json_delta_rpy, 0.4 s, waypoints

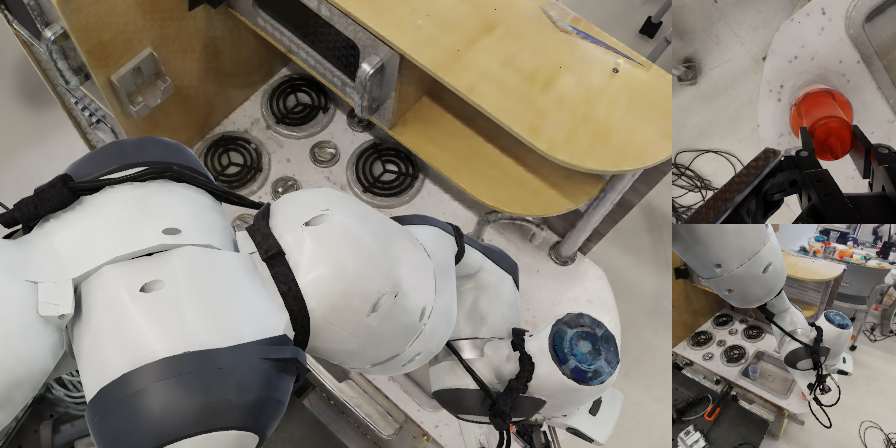R 544 -337 86, 0 0 -100, 52 86 0, 31. Camera 267 -284 1062, 29 29 -91, 71 -71 0

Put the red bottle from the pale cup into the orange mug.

{"arm": {"position": {"x": -1.4, "y": -0.5, "z": -2.3}, "rotation": {"roll": -0.3, "pitch": -0.1, "yaw": 0.1}, "grip": 0.00}}
